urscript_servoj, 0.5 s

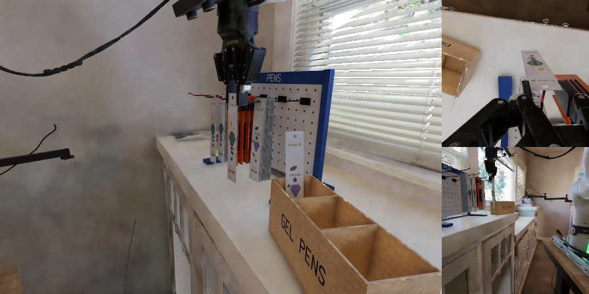R joints -2 -7 -11 -108 -2 102 0, 513 -132 236, 0 0 -100, 22 98 0, 33. Camera 163 -463 272, 66 70 -27, 73 -68 0
servoj([-0.0410, -0.1203, -0.1911, -1.8793, -0.0381, 1.7758, 0.0060])
rq_move(159)

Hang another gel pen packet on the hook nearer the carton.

servoj([-0.0419, -0.0972, -0.1923, -1.8540, -0.0369, 1.7723, 0.0030])
rq_move(199)
